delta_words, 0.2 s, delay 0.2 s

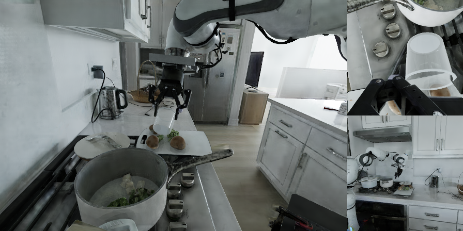R -16 199 520, -12 90 -42, -98 -4 20, 63. Camera 408, 2 35 94, 100 -5 0

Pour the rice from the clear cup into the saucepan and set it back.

R right 16 down 12 away 62 tipaway 15 ccw 4 tipright 1 close 1
